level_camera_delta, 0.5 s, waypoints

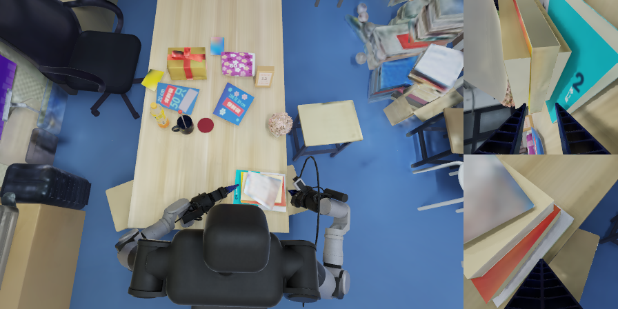R 289 1306 224, -48 77 42, 75 11 65, 0. L 27 1312 244, 86 30 42, -27 96 -13, 41. Camera 1370, 0 95 30, 100 0 0

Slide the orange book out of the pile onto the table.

R480504502500500500500 L509501500500499500500
